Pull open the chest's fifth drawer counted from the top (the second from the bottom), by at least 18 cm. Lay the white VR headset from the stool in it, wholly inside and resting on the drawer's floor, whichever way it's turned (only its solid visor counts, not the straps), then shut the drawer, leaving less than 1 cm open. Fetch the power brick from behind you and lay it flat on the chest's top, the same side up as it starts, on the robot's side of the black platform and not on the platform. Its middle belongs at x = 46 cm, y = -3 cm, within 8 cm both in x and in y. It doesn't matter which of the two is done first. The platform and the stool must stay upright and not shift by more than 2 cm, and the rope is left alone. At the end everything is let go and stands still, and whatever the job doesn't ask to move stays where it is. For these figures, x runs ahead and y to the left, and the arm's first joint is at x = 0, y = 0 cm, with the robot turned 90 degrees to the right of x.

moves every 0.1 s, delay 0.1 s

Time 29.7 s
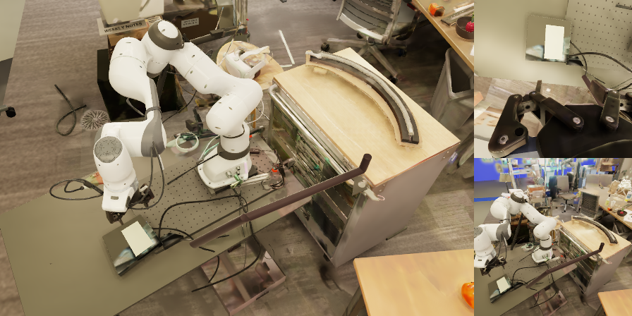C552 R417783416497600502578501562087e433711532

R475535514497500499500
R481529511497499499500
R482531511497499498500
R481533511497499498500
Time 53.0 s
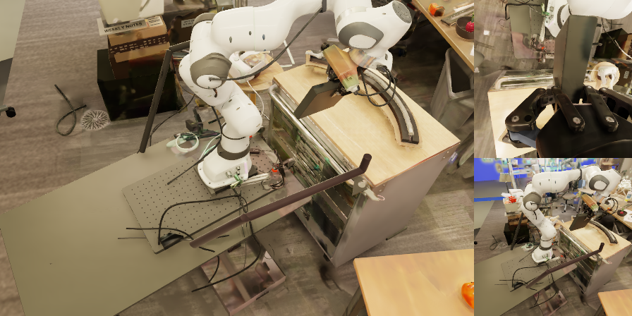C552 R575726498468593520453467582033e481677486

R512515533504504504490
R514516537505504503490
R511513530504504503490
R511514531504504503490
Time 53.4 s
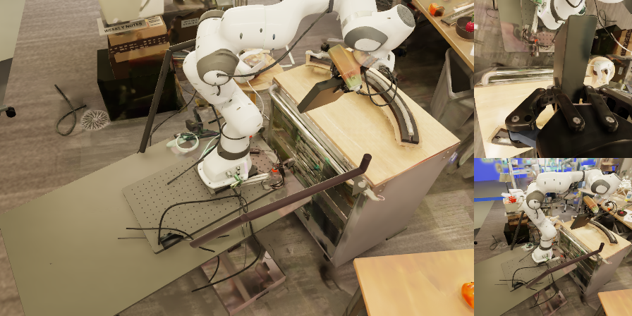C552 R579730507467591524454462581033e485676487

R511515533505504503490
R512517537506504503490
R509514530505503503490
R510515530505503503490
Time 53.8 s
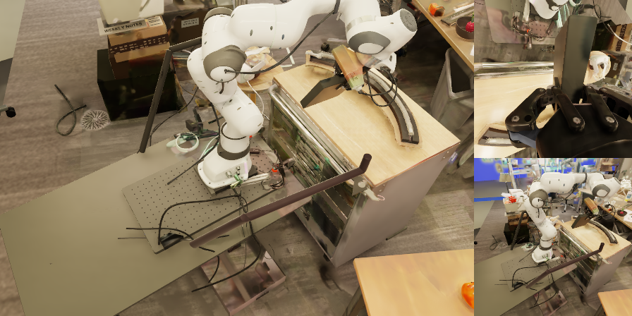C552 R584736517467590529456458579033e489674489

R511516532505504503490
R512518536506504503490
R509514529505504503490
R509516530505504503490
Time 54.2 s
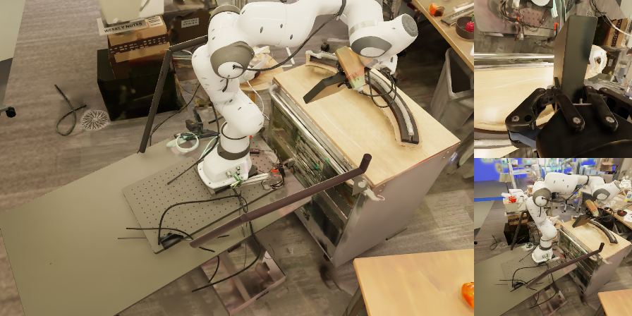C552 R588741526466588535457453577033e494674491

R510517531506504503490
R512519535507504503490
R508516528506503503490
R509519528507502503490
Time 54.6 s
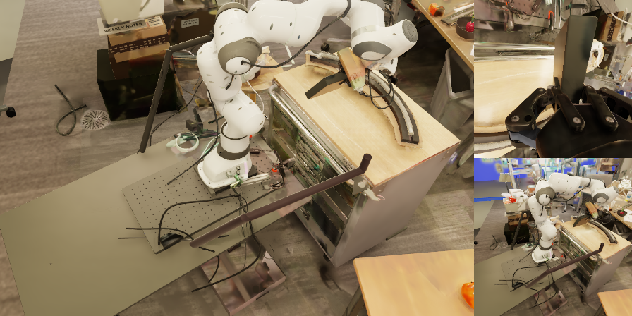C552 R593747536466585540459448575033e499673494

R510520528508502502490
R511523532509502502490
R508519524508502502490
R508522524508501502490
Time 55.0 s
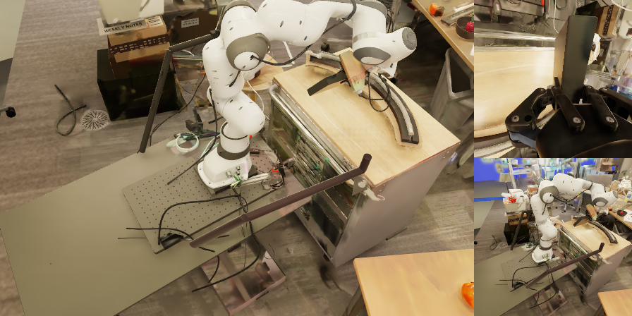C552 R597754546467582546461443573033e504673498

R508525524509501502490
R510528526510502502490
R507523520508501502490
R506528516509501503490
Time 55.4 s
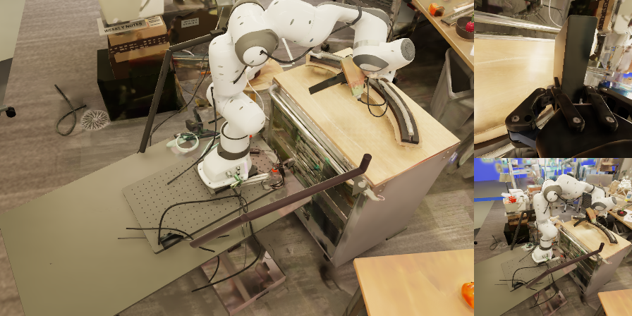C552 R600762554467578553463438569033e510673502

R506532513510501503490
R507537512511502503490
R505531507508501503490
R503527502507501503490
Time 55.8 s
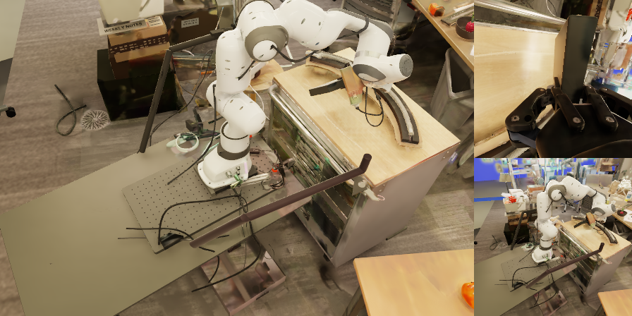C552 R603773558466573559465432564033e517674508

R501521499506500503490
R501519497507500503490
R501519495507500504490
R500519494508500505490
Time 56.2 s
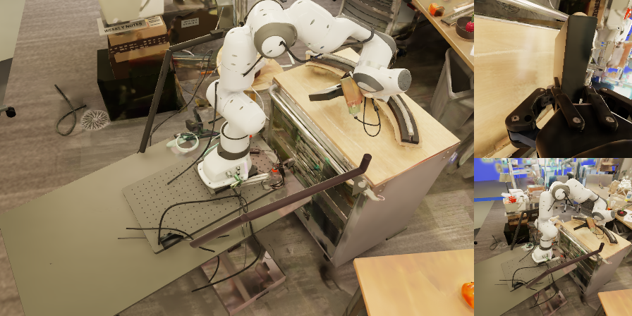C552 R604782559465570562466428561033e524676513

R499519493508500505490
R499517494507500505490
R499514495507499505490
R499509497505499504515
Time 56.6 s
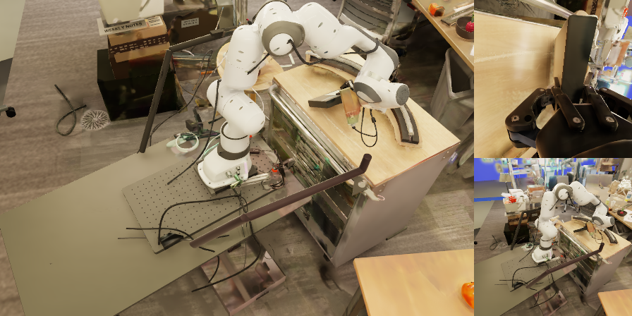C552 R604791558464566566468425558033e530679516

R498509497504498503515
R498515496501498501540
R498520495500498501536
R501524491498499500540
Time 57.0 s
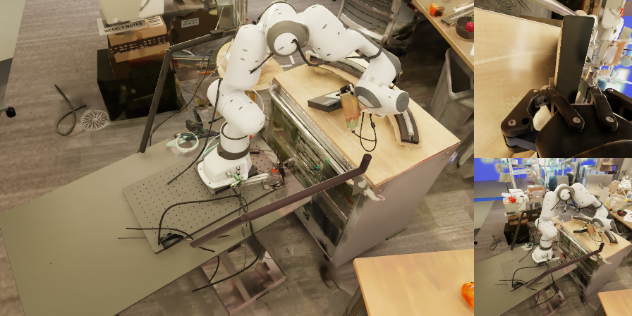C552 R605794557463564568469423556052e534681519

R505526488496500498531
R509522482494500497523
R512517477493500496514
R515503470492499496505
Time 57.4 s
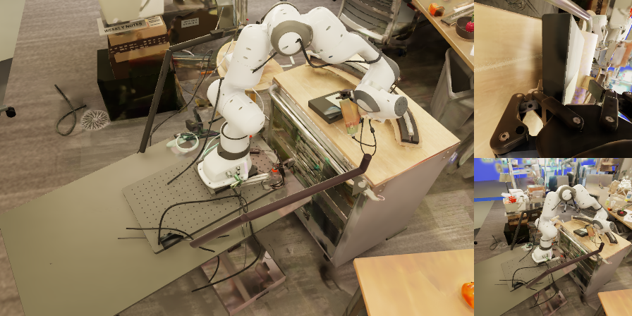C552 R606802554465568565467427559085e537683521

R515491465491499496500
R512486469492499497500
R511469469489499495500
R510456468484500494500
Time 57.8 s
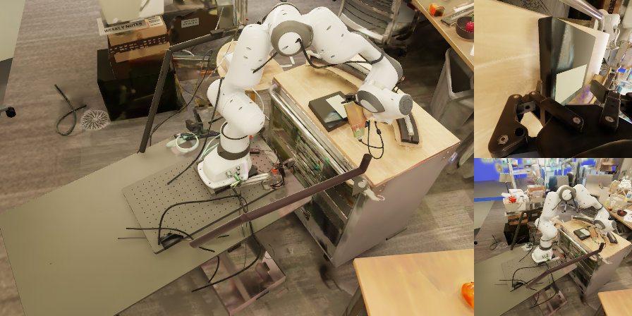C552 R612802547469574559462433564088e537683520

R505461475487501496500
R499470485492501498500
R493485491496501500500
R491498491496501502500
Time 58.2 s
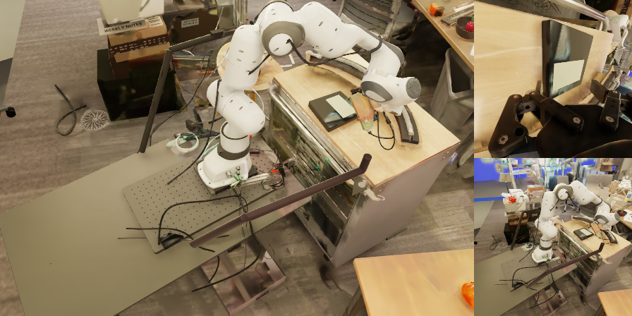C552 R616791542473581552458442569088e531679516

R490504492496501503500
R490504492496501503500
R491503494497501502500
R494501496
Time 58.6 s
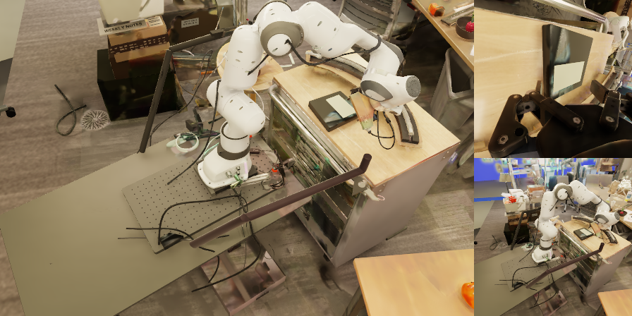C552 R615792541472582550459443571088e530679515

R496498499
R498497500
R499496500
R500497500
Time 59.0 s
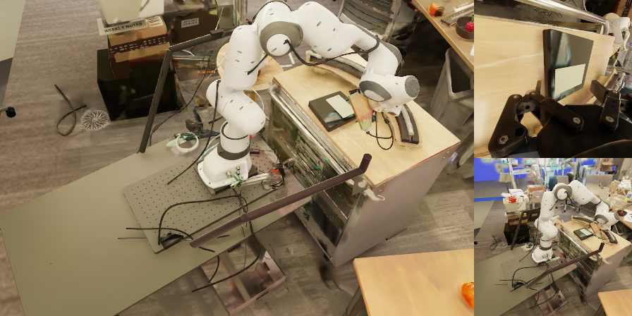C552 R614792540472582549460443572088e529678515

hold
hold
hold
hold
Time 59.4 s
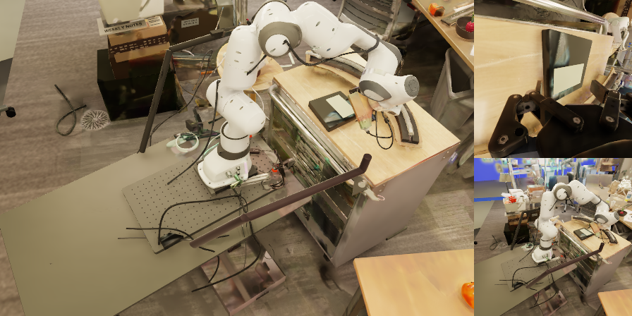C552 R613791540472582550460443572088e528678514

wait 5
R507497488504505500500
R514493475507510500500
R517490470510513501500
R520488464512515501500
R522487463514516501500
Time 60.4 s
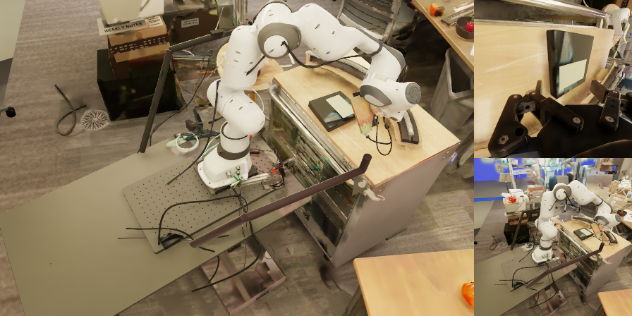C552 R616790533477581555467441573088e529678512

R522489468513514500500
R525491467513513500487
R528492466512513500487
R530494467511513500490
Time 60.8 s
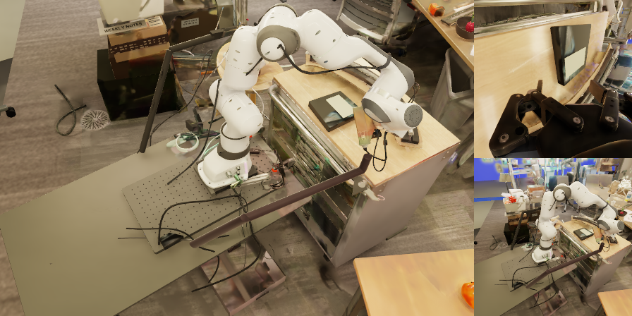C552 R620787522487574566480433571080e530679509

R532497464510513500490
R534500463509514500491
R535502461509514500491
R528502471507510499500
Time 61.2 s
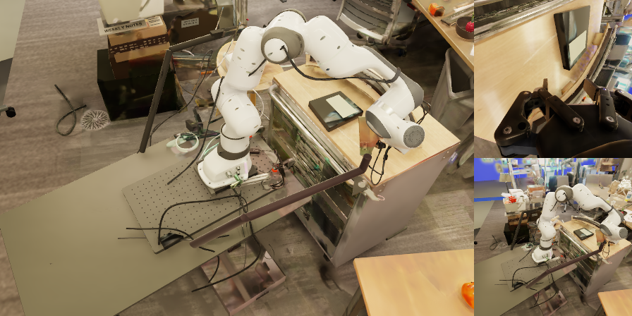C552 R627786511498569573493427568067e536681508

R529504471506509500491
R531505470505510500491
R535506465505512500494
R530506471504509500500
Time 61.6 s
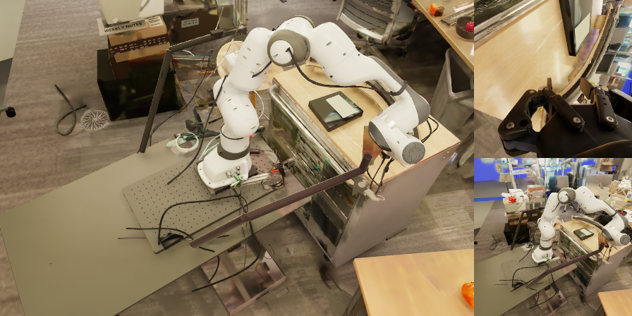C552 R634788501508566575501425566056e541684507

R530508470504510501492
R532510469503511502492
R536513466503512503494
R531511472502510503500
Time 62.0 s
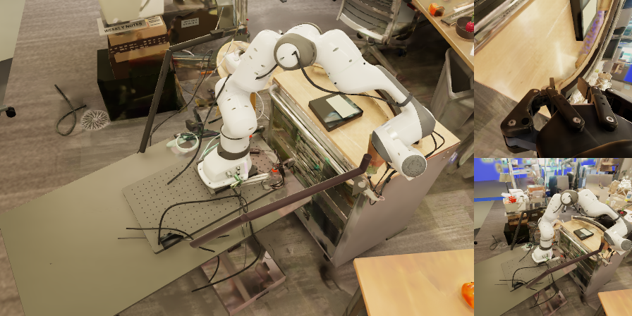C552 R640790492516565574509424564048e547688505

R531516473501510503491
R533520474501510503491
R537525472500512503495
R532522476500509502500
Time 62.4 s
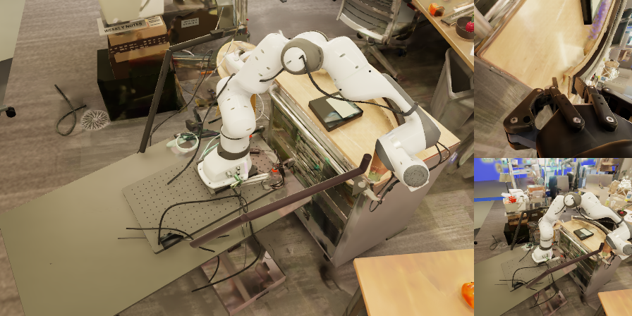C552 R646795483522566572519425563039e553693504

R532529478499509503493
R532533480498510503492
R535538479497511503494
R529532483497509503500
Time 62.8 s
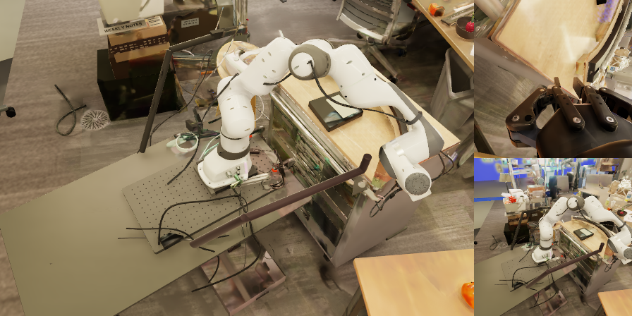C552 R652802477526569567528428563032e558699503

R527536484497508503500
R526539484497508503500
R527544484496509504500
R524538487497508503500
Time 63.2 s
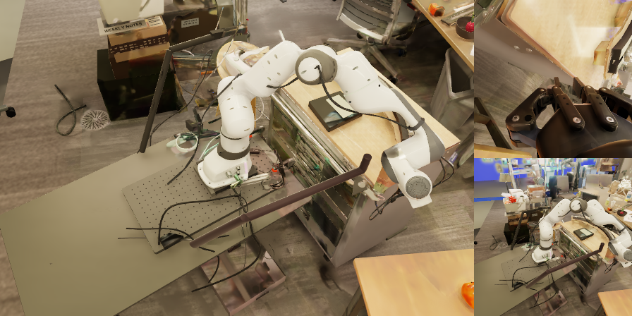C552 R657812473529574561537432564032e563704504

R522540486497508503500e518528492
R521542485496508503500e517529492
R520546483496509504500
R517538486497507503500
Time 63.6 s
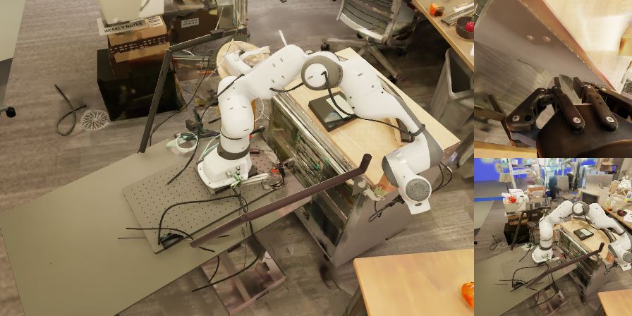C552 R660823469529579555545438565032e567710504

R515540484497507503500
R513543481497508502500
R511547478496509503500
R510540482498507502500
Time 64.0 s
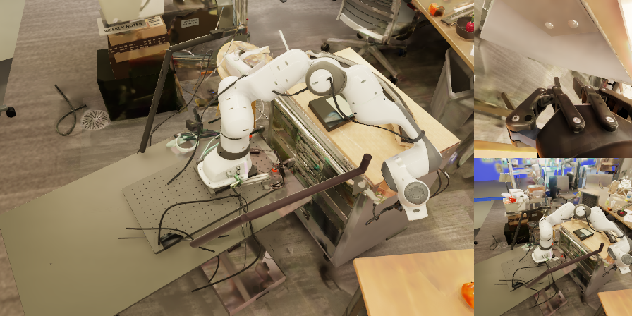C552 R661834465529583548552444565032e570716504

R506540480498507502500
R504540477498507502500
R502543473497508502500
R503536478498507501500
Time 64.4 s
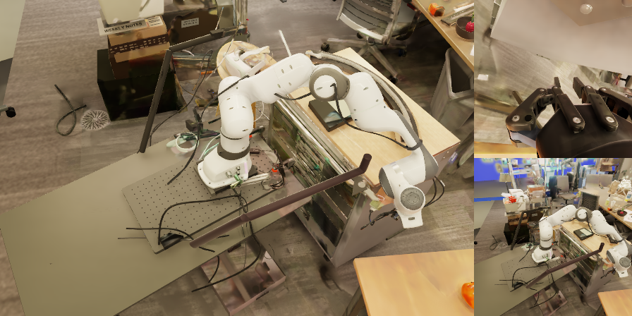C552 R660845459528586542558450564032e573722503

R499537478498507501500
R496538477497507501500
R493541474496508501500
R495535478498507500500e505520486
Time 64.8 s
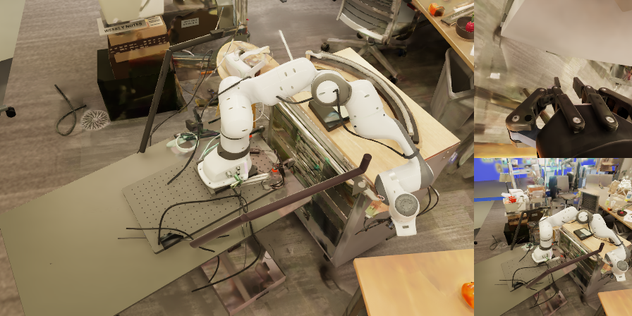C552 R657854452528589536564455563032e575727502

R490535478497507500500e504518486
R486534477497507500500
R482534474496507500500
R484528480497506500500
